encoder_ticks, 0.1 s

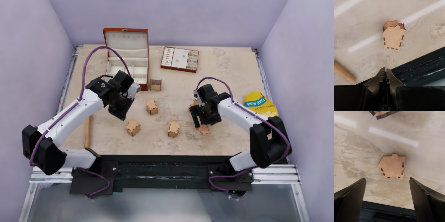R joints 27 82 49 -43 1 8, 220 -188 52, 21 9 -97, 33 -94 -2, 71. L joints -33 74 66 -67 -1 -6, 194 178 158, 23 -13 -96, -45 -89 2, 3. Camera -193 -7 960, 47 0 -88, 3 -100 2
2356,2986,2607,1561,2062,2137,71,1667,2886,2803,1290,2036,1976,3

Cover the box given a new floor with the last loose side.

2355,3004,2601,1581,2072,2140,70,1810,2849,2777,1252,2046,2037,3
